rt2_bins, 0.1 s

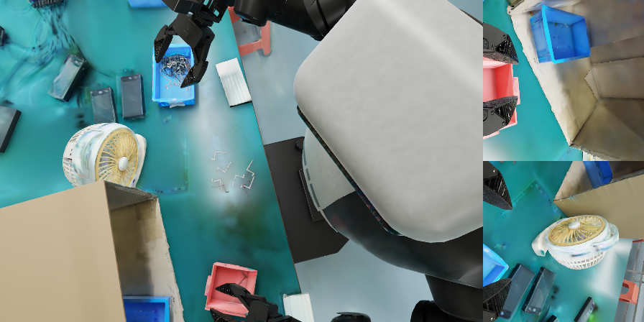R 341 -363 218, 68 37 -63, 50 -86 4, 92. L 349 222 111, 75 -35 -56, -46 -89 -6, 45. Camera 237 34 872, -5 -20 -98, -97 23 0

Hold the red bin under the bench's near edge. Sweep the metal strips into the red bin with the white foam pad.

0 121 123 122 126 131 138 0 124 130 127 131 126 113 139
